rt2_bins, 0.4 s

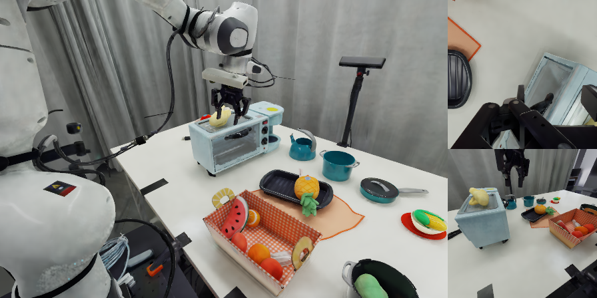R 531 259 278, -15 16 -97, -39 90 21, 65. Camera 100 -338 561, 50 73 -48, 80 -60 -8

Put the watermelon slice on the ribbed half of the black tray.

0 111 92 108 134 132 141 66
